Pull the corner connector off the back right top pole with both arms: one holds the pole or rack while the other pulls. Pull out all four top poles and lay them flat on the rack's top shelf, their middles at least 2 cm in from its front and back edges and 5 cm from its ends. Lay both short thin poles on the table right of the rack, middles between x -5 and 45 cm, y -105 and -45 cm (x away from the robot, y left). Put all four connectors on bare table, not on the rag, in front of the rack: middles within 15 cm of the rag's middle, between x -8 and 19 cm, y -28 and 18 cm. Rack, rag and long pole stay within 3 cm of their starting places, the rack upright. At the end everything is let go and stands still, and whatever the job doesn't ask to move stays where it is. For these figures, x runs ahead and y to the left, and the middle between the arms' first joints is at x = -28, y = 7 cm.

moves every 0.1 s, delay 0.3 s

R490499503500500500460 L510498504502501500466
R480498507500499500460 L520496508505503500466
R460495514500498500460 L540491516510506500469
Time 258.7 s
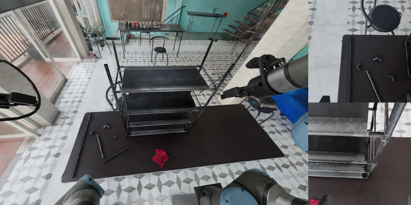C549 R592586338493587548599500514087 L388585315492587549599501515088

R449493518500497500460 L552488520513507500484
R436492524500497500460 L566485525515509500500
R433493528500497500460 L569485526516509500500
R432495534501497500465 L571484527517510499500
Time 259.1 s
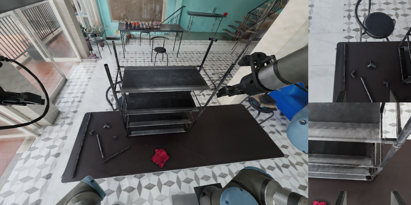C549 R580585342492587548599500516046 L400582320495581558600500509054

R434497537501496500481 L570484526517509499500
R438500542501496500493 L570485526516509499500
R440502546500497500500 L570486527516509500500
R447506552500497500500 L558492528513508500500
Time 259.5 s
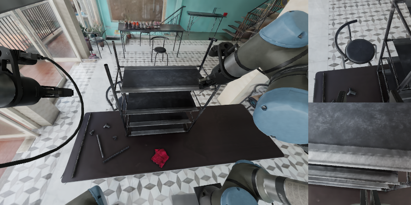C549 R556583354490587548598500520000 L425576329504567574600498497054

R450508556500497500500 L547497528510506500500
R457510555501496501500 L530506529506504500500
R461510551501497501500 L522510530504502500500
R473514537 L512516531
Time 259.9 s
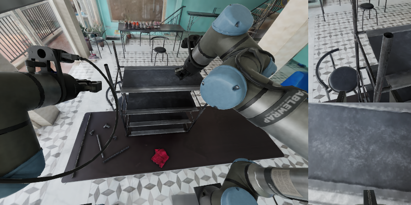C549 R535585372488587548597500524000 L447572339512553584599500486054

R480518527 L508517532
R491521512 L504515527
R496521506 L504512523
R500513500 L503506512
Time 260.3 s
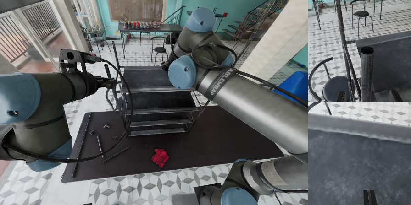C549 R524590387486586548596500527000 L454577350513550585599500485054

R500505500 L501502505
hold
hold
hold
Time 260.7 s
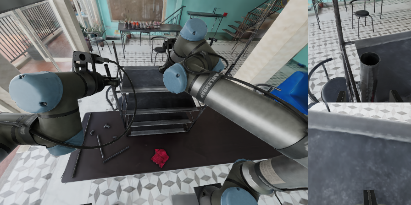C549 R523595389486586549596500527000 L455581356513550585599500485054

hold
R500505500 L499500499500500500460
R500510500 L499500498500500500460
R500511500 L499500498500500500460
R500509501 L499500499500500500464
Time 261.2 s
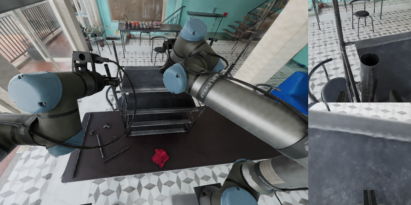C549 R523595389486586548596500527000 L455580356513550585599500485051

R500507501 L499500500500500500480
R500506500 L500501500500500500486
R500503500 L500501500500500500486
L500500500500500500486
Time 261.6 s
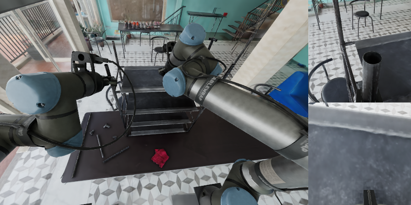C549 R523599389486586549596500527000 L454580355513550586599500485014

L500498500
L500496500
L500493500
L500490500
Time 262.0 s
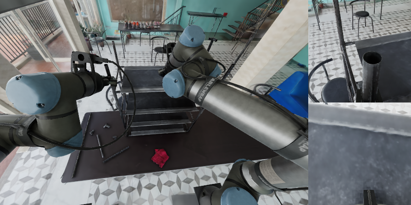C549 R523599389486586549596500527000 L454580355513550585599500485014

L500485500
L500481500
R500498500 L500483500
R500495500 L500485500
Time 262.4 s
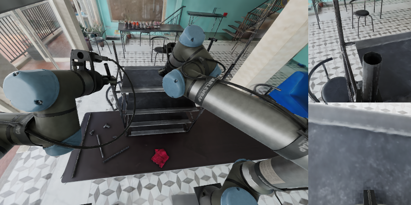C549 R523599389486586549596500527000 L454578355513550585599500485014

R500495500 L500491500
R500497500 L500494500
L500498500
L500498500
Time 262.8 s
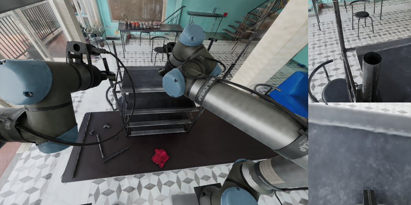C549 R523598389486587548596500527000 L454573355513550585599500485014

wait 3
R501489498500499500540 L505499504499505506490
R502479496500499500540 L510501507498510513490
R512468485502500500540 L521504513497520527490
R522465477504502501540 L527506517496526536490
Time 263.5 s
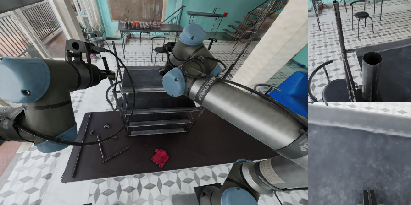C549 R523598389486587548596500527000 L454572355513550585599502484014

R538469463508503502528 L534507522495533544490
R547478456511503502515 L535509523494534546490
R554482451513504502500 L536511524495537547490
R554482452513504502500 L536511524495537546490
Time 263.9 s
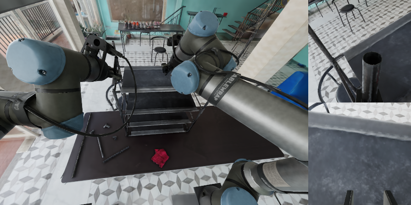C549 R530586381486584552597500526051 L463574361515560578581538455014

R558482456512504503500 L536513524495539545490
R560482460513504503500 L537514524495540545490
R565483469513504503500 L536518524495542544490
R568484475513504503500 L537519524494543542490
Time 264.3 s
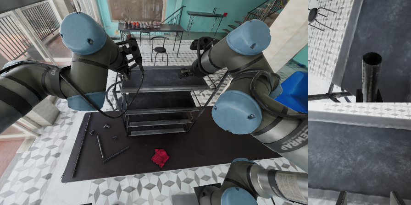C549 R551580363487574566598498521054 L476577370510573568518566427014

R573486487513504503500 L536523523493545540490
R574487494513504503500 L536525523492546538490
R567492506511504502500 L534527522492545536490
R558497511509503501500 L533525522492543534490
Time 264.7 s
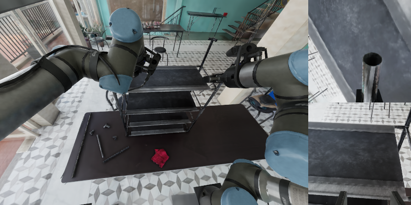C549 R575573353488562578599499516054 L490584379503581559444550434014

R536506521506502501500 L526521517494534526490
R521513527504501500500 L520518512495525519490
R504518532 L511515506497514511490
R500520532 L508514504498510508490
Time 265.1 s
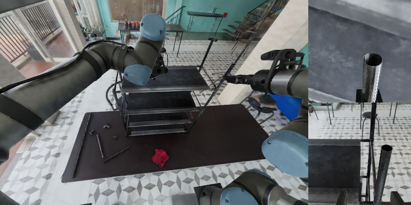C549 R597571356490551586599500511054 L501592387497586551404512475014

R497517527 L504512502499504504490
R498514522 L503513501
R499508512 L501509500
R499503505 L501506499
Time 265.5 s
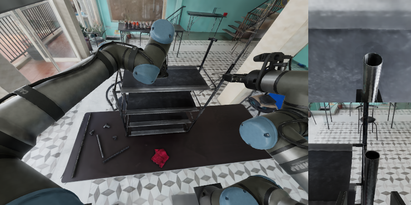C549 R598578368491550586599500511054 L504597389495587550401500489014

L501502499
L501502499
hold
hold
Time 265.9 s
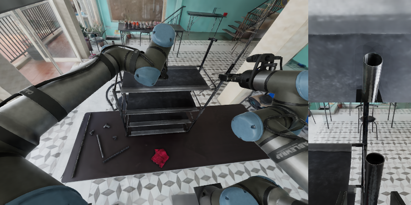C549 R597580371491550586599499511054 L504599389494587549401500489014

hold
R500500500500500500460 L500502500500500500532
R500501501500500500460 L500503500500500500532
R500501501500500500460 L500504500500500500532
R500501501500500500463 L500504500500500500521
R500500500500500500478 L500504500500500500508
R500500500500500500485 L500504501
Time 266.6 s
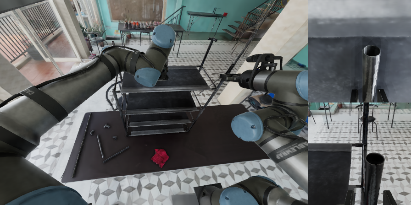C549 R597580371491550586599499511021 L505600388494587549401500489038

R500500500500500500485 L500504500
R500500500500500500485 L500503500
R500498500 L500503499
R500496500 L500503499
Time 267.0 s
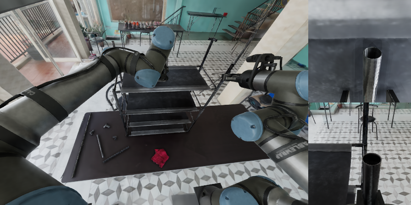C549 R597580371491550586599499511015 L505600389494586550401500489046

R500493500 L500503499
R500490500 L500503499
R500485500 L500503499
R500483500 L500503499
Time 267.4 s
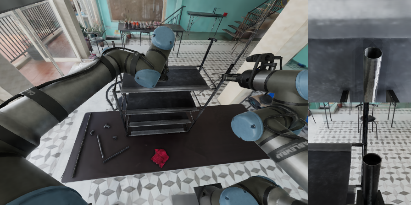C549 R597580371491550586599499511015 L505600389494586550401500489046

R500484500 L500503499
R500485500 L500503499
R500491500 L500503499
R500495500 L500503499
